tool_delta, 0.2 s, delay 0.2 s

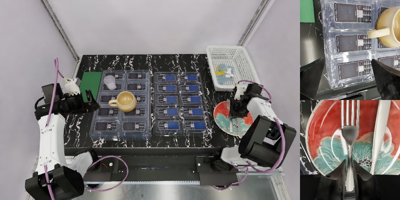R 434 795 367, 6 93 35, 99 -1 -15, 9. L -305 675 366, 27 71 65, 95 -32 -5, 84. Camera 856, -1 86 51, 100 2 0

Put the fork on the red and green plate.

R489499514500497502524 L500500500500500500500
